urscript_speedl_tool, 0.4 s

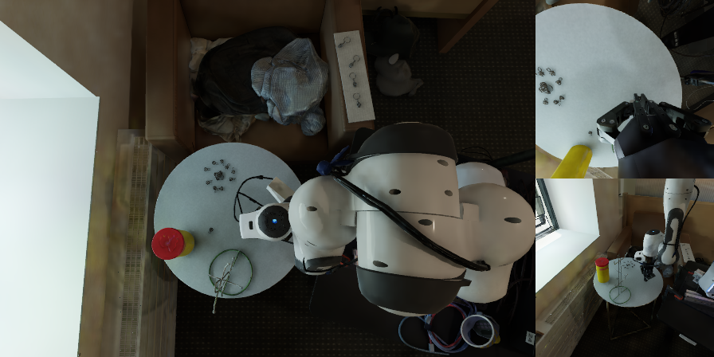R 17 1049 20, 0 100 1, 76 0 -65, 11. Camera 1011, 0 99 15, 100 0 0

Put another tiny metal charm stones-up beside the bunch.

speedl(in_tool([0.007, -0.147, 0.000, 0.00, -0.01, 0.14]), a=5)
rq_move(254)
